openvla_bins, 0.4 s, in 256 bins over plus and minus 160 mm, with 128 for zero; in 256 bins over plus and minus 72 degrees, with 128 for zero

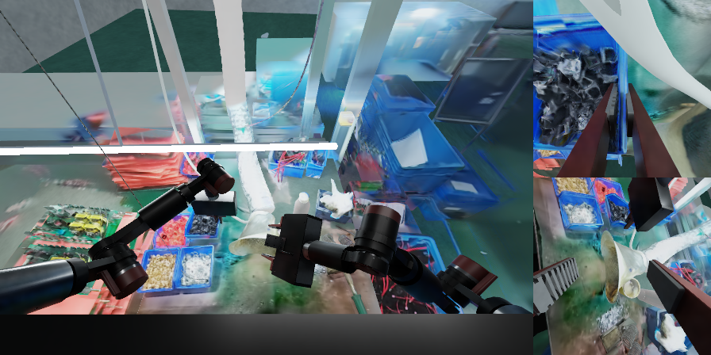R 10 169 577, -49 13 86, 24 -93 28, 70. L -177 159 809, -5 64 77, 100 4 3, 7. Base. Camera 817, 0 -64 -77

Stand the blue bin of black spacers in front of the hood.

128 128 128 128 128 128 255 132 126 114 122 122 125 0 128 128 128
